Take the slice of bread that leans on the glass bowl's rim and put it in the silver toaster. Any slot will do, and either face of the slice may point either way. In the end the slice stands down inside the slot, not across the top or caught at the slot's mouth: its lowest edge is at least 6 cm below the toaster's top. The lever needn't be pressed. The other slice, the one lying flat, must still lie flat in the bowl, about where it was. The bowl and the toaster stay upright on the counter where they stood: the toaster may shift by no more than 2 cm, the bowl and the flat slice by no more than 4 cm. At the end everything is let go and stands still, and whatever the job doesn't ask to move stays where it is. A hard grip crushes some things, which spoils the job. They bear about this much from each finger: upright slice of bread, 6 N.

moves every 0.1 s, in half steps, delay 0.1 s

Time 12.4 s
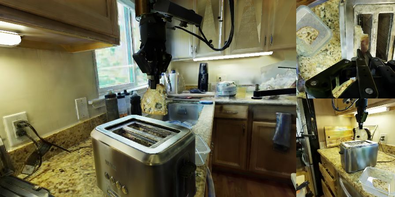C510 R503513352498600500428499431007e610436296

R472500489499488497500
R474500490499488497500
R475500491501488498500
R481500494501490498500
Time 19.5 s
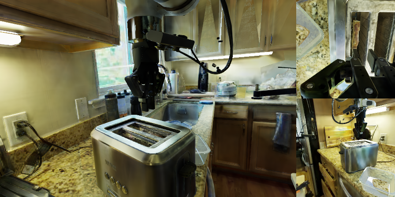C510 R499525349499600500431499428022e606437298

R510476490
R505496491
R504500493
R503500495
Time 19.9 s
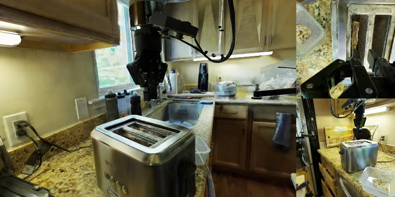C510 R500520349498600501431499428022e609436296

R500500496
R498498496
R495498497
R494498499
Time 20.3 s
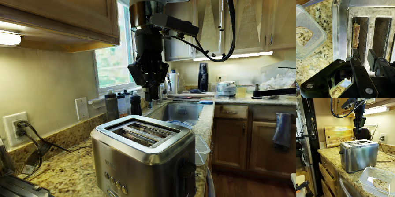C510 R501520348500600500431500428022e609436296

R494500499
R495500497
R497502498
hold
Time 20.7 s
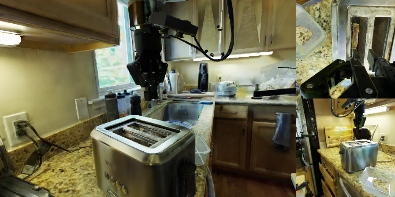C510 R501520348500600500431500427022e608436297

hold
hold
hold
hold
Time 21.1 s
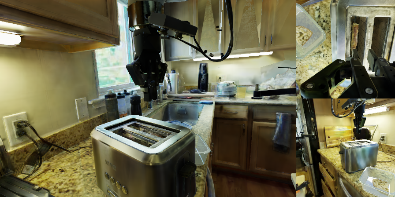C510 R500520348500600500431500427022e608436297

hold
hold
hold
hold
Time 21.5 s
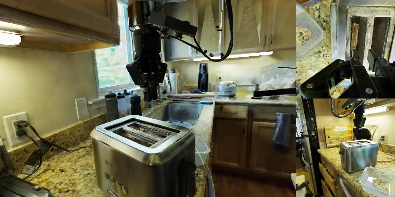C510 R500520348500600500432500427022e608436297

hold
hold
hold
hold
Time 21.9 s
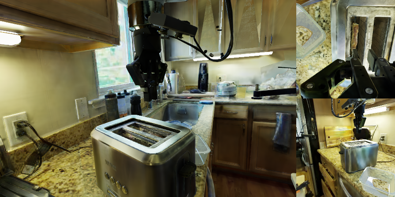C510 R500520348500600500432500427022e608436297

done
